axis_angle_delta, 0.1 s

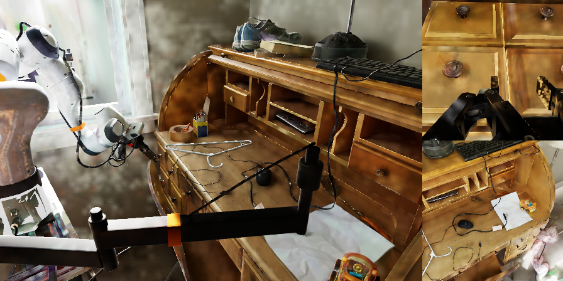R 552 268 110, 58 -13 -80, 20 98 -2, 50. Camera 11 -854 751, 57 71 -41, 78 -62 0

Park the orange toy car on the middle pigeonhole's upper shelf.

position: -2.0 -1.3 5.8; rotation: 0.07 -0.09 -0.99 4.5; gripper: 5.0
